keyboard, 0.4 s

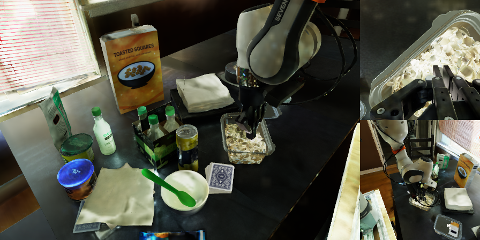R 188 468 534, 8 99 -10, -72 -2 -70, 9. Camera 533, -3 60 80, 100 5 0

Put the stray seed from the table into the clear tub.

> x9
